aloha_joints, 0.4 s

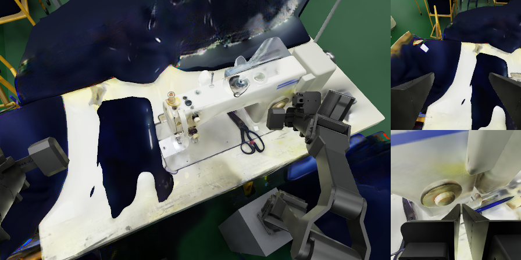R joints -53 65 31 -10 -20 -17, 234 -441 105, 69 -33 -65, -45 -89 -2, 3. L joints 0 69 74 -45 0 0, 348 231 280, 76 0 -65, 0 -100 0, 86. Camera 45 -3 718, 40 -21 -89, -47 -88 0
[0.001, 1.203, 1.288, -0.792, -0.001, 0.001, 1.00, -0.925, 1.127, 0.539, -0.176, -0.356, -0.290, 0.03]

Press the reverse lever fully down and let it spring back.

[0.001, 1.203, 1.288, -0.792, -0.001, 0.001, 1.00, -0.919, 1.118, 0.512, -0.122, -0.338, -0.261, 0.04]
